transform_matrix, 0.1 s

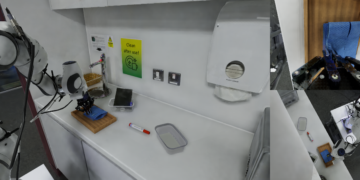R 461 260 49, 18 1 -98, 98 3 18, 8. Camera 63 -525 604, 65 63 -44, 69 -73 -2
matrix: -0.036 0.984 0.176 0.461 0.999 0.034 0.013 0.260 0.007 0.176 -0.984 0.049; gripper: 0.008

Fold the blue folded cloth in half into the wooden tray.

matrix: -0.008 0.984 0.176 0.443 1.000 0.006 0.009 0.259 0.007 0.176 -0.984 0.041; gripper: 0.000
